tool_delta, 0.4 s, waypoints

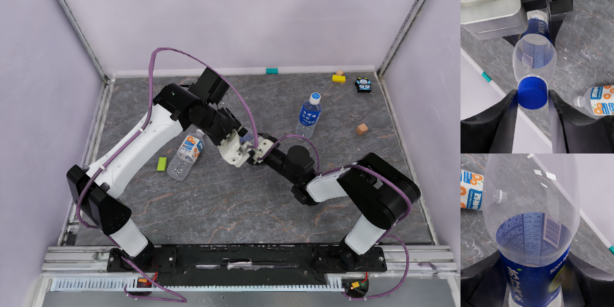R 33 792 497, -76 -1 65, 57 -50 66, 47. L -13 681 454, 55 83 10, -69 51 -51, 30. Camera 948, -3 87 49, 100 3 0

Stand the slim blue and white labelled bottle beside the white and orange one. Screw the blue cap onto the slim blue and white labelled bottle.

R494498499500497500455 L500501505498503506511
